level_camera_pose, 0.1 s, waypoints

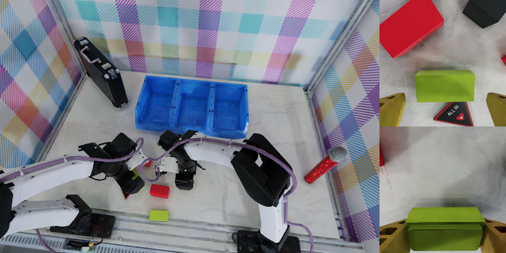R 7 811 330, 1 100 1, 10 -1 99, 63. L -195 793 321, 20 97 17, 68 -1 -73, 86. Camera 833, 2 82 57, 100 -2 0
R502703332501600501510499599063 L451698330520597517568499427086

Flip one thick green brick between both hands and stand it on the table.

R502704332502600500510499599055 L452701331520596517569498428087
